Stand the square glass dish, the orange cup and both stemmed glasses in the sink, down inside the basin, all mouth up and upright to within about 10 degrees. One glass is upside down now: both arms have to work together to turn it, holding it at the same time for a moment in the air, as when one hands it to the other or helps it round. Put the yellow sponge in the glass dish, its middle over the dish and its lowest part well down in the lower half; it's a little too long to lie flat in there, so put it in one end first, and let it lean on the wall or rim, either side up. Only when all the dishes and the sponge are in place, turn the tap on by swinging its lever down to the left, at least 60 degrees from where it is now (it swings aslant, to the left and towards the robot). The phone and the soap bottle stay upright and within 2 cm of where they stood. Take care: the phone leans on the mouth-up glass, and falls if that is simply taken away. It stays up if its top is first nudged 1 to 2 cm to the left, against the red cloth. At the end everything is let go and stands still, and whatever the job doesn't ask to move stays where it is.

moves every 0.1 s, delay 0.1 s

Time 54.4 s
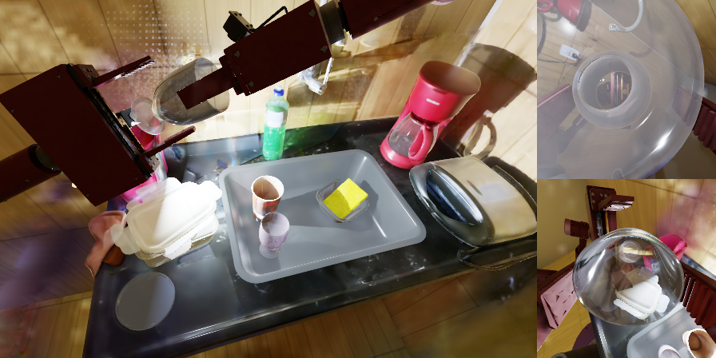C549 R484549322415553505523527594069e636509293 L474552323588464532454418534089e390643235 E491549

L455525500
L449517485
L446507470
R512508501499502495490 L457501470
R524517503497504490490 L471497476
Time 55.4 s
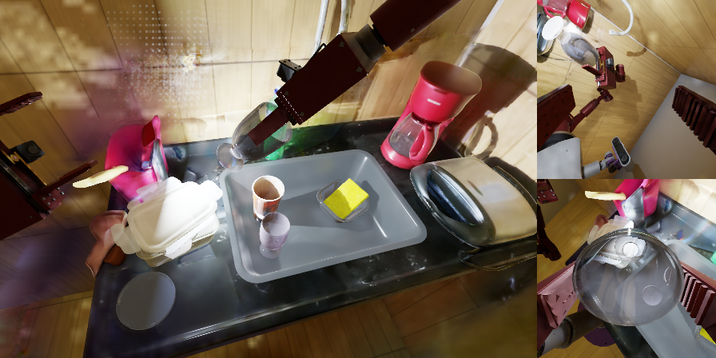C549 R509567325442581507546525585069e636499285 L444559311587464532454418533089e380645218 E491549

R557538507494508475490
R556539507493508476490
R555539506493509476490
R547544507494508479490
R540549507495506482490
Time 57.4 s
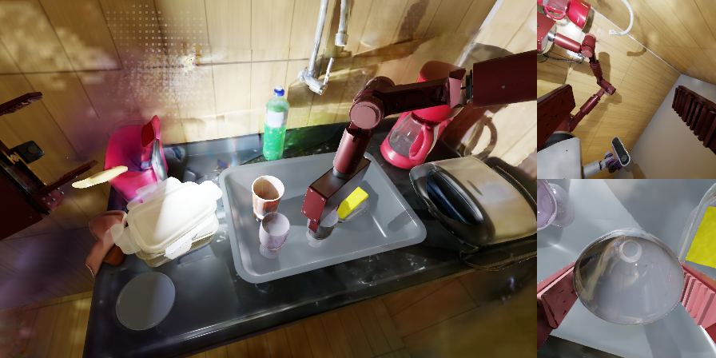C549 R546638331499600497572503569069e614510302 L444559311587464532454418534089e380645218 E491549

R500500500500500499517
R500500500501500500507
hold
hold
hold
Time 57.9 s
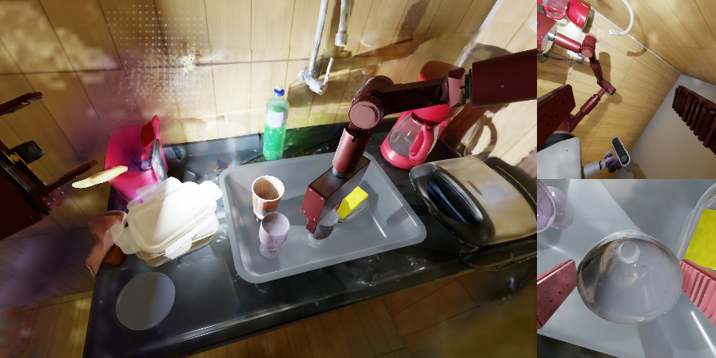C549 R546638332499600498572502569084e614509301 L444559311587464532454418534089e380645218 E491549

R500490500
R500480500
R501466503
R503456505
R512451516500500500491
R520451526500500500491
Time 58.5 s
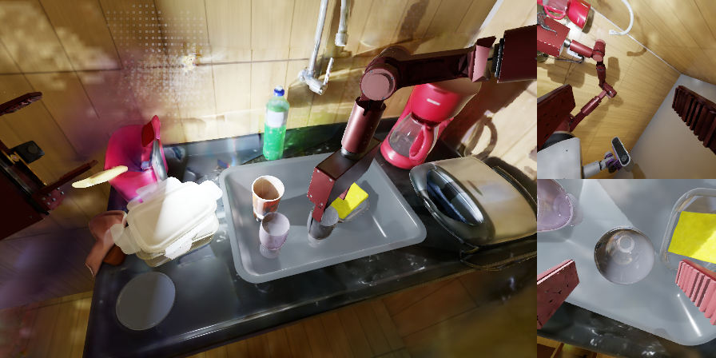C549 R548622334500600498572502570082e617504297 L444559311587464532454418534089e380645218 E491549

R525453533500501501486
R529454537500501501488
R531455538501501500485
R530456538501500500488
R527455540502499502484
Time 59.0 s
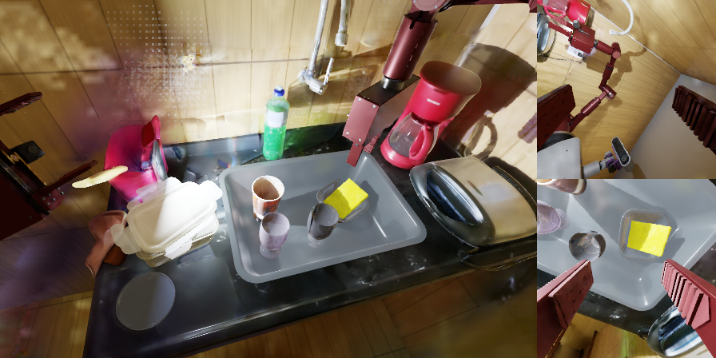C549 R563598352500600498571502570058e625501292 L444559311587464532454418534089e380645218 E491549

R525454541503499504487
R512459542510494511483
R500464541517489517486
R493472535519488520485
R487478530519488521489
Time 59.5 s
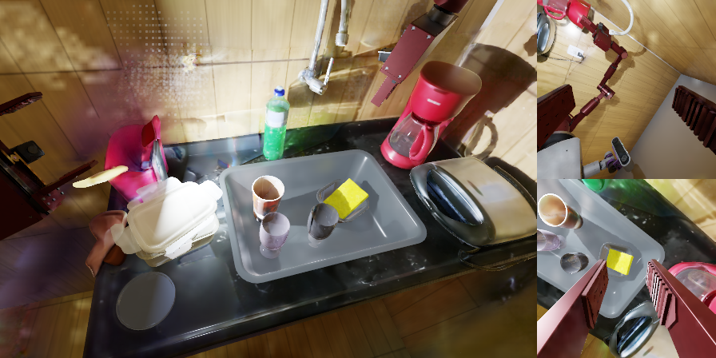C549 R569576374480597515561501579029e635503289 L444559311587464532454418534089e380645218 E491549

R485481527519488521487
R484483525519488520490
R485483525519488520491
R484483525519488521493
R488488519514491516491
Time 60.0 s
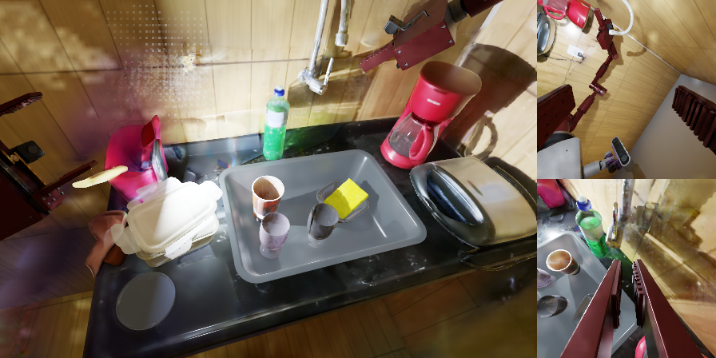C549 R560565389440571537541488590007e654516285 L444559311587464532454418534089e380645218 E491549

R491491513509494512494
R495496506504497506500
hold
hold
hold
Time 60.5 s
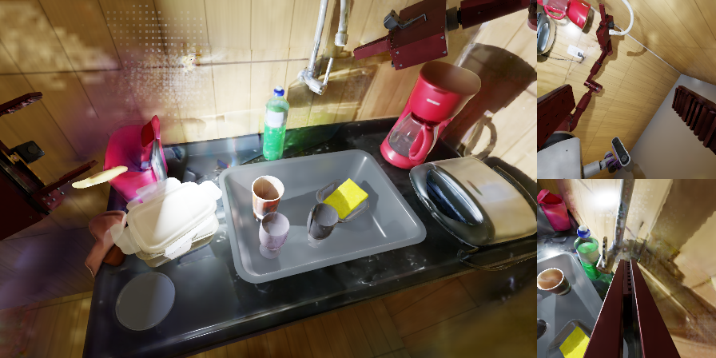C549 R557563394427556539536483592000e659526287 L444559311587464532454418534089e380645218 E491548

R494505503
R488509505
R479515508
R474519510
R476517506
R478513502
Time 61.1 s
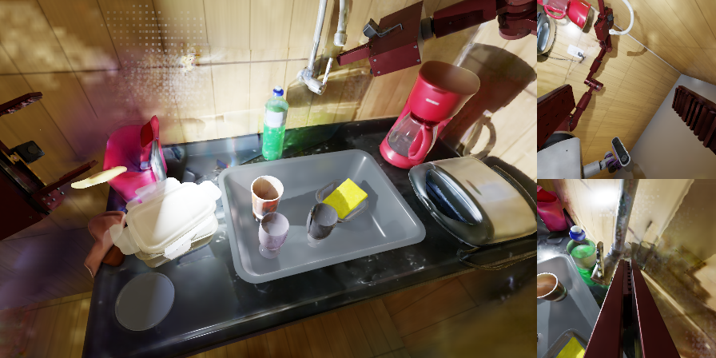C549 R548569397427556539536483592000e654527292 L444559311587464532454418534089e380645218 E491548

R483505493
R486500486
R488498484
R489498484
R489500484
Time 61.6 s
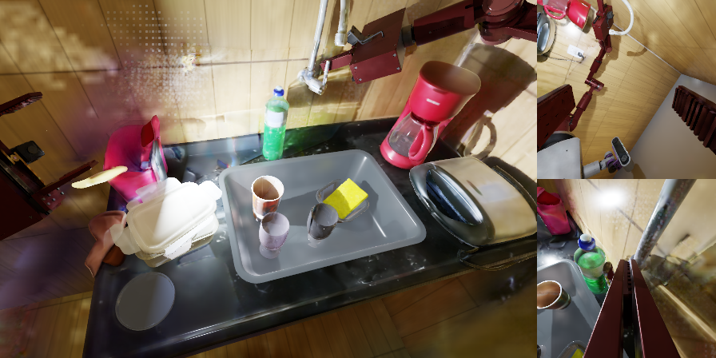C549 R540570393427556539536483592000e652526293 L444559311587464532454418534089e380645218 E491548

R489503484
R489507486
R489510487
R492510490
R494507492
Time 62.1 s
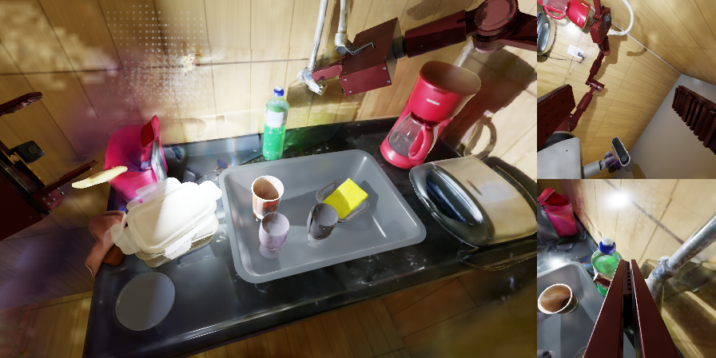C549 R534573386427556540537483591000e653524291 L444559311587464532454418534089e380645218 E491548

R497503496
hold
R503495500
R505490500
R513482495501500500514
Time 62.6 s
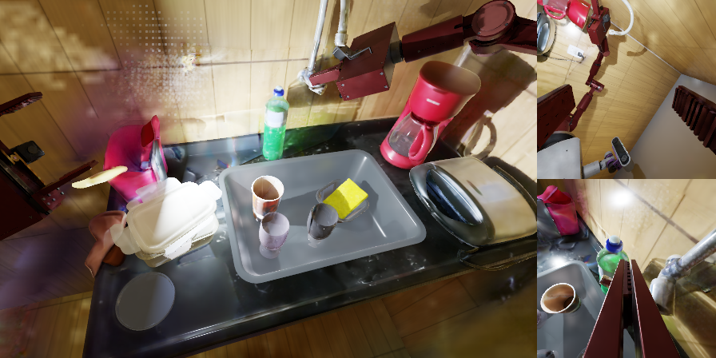C549 R533574384427556539536483592000e654524290 L444559311587464532454418534089e380645218 E491549

R522475491501500500506
R524475490500500500510
R525478489500500500513
R522482489500500500523
R520484490500500500519
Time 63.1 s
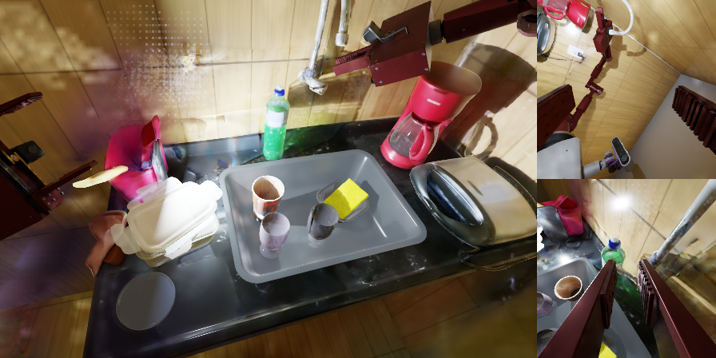C549 R545563379428557539536483592024e661521283 L444559311588464532454418534089e380645218 E491549

R514488493500500500514
R510491495501500500509
R505496497
R502499500
R500499500
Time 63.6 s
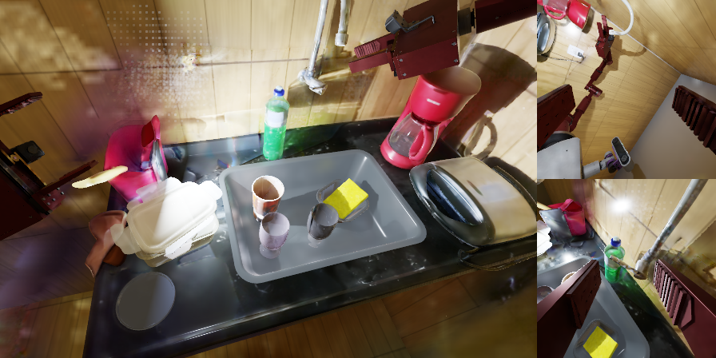C549 R550558376427556540536482591045e665521278 L444559311587464532454418534089e380645218 E491549

hold
hold
hold
hold
hold
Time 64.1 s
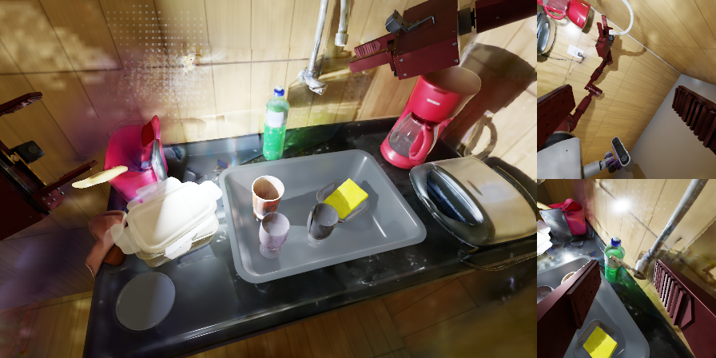C549 R550558376427556540536482592045e665521278 L444559311587464532454418534089e380645218 E491549

hold
hold
hold
hold
hold
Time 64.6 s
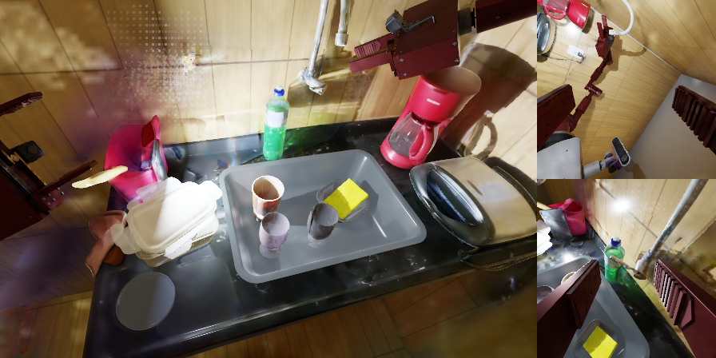C549 R550558376427556540536482592045e665521278 L444559311587464532454418534089e380645218 E491549

hold
hold
hold
hold
hold
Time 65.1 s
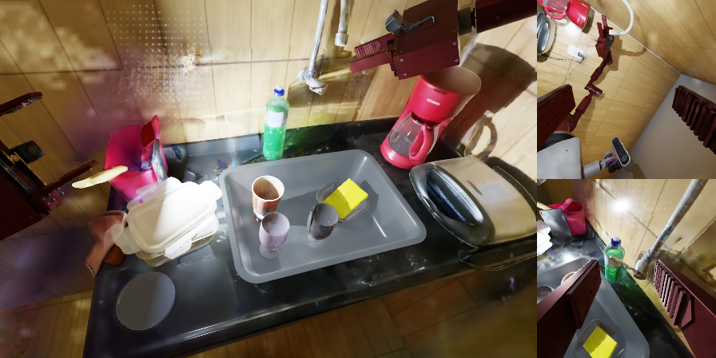C549 R550558376427556540536482592045e665521278 L444559311587464532454418534089e380645218 E491549

done
